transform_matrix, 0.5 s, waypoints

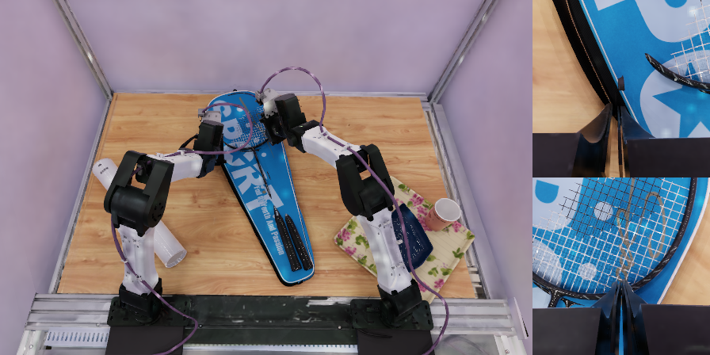R 546 11 50, 62 50 -61, 63 -78 1, 0. L 477 179 25, 74 2 -67, 3 -100 0, 4. Camera -162 14 982, 50 0 -86, 1 -100 1
right matrix: 0.469 0.630 0.619 0.546 0.389 -0.777 0.496 0.011 0.793 0.008 -0.609 0.050; gripper: 0.000
left matrix: 0.671 0.026 0.741 0.477 0.017 -1.000 0.021 0.179 0.741 -0.001 -0.671 0.025; gripper: 0.004

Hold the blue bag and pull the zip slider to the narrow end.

right matrix: 0.500 0.634 0.590 0.538 0.402 -0.773 0.491 0.011 0.768 -0.008 -0.641 0.041
left matrix: 0.689 0.038 0.724 0.417 0.018 -0.999 0.035 0.159 0.724 -0.011 -0.689 0.025; gripper: 0.000
